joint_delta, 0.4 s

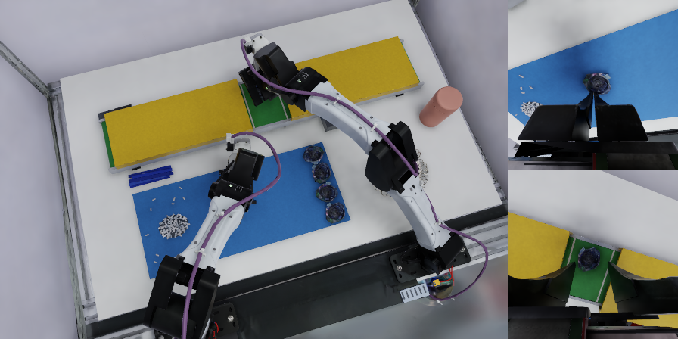R joints 29 146 134 -36 8 8, 557 -19 69, 65 20 -74, 31 -95 1, 69. L joints -36 97 58 -29 -10 -20, 288 125 33, 40 -7 -91, -23 -97 -3, 2. Camera 44 151 1052, 28 -8 -96, -27 -96 0

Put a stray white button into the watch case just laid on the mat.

R501493507509497497501 L495493524494492486498
